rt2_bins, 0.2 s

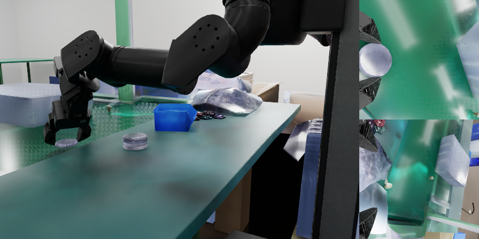R 268 -455 227, 76 29 -58, 36 -93 1, 92. L 485 244 1, 60 -40 -69, -55 -83 0, 58. Camera -196 867 257, 45 -86 -22, -88 -47 0

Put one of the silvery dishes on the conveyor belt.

0 128 128 128 128 128 128 0 134 132 123 132 131 138 210
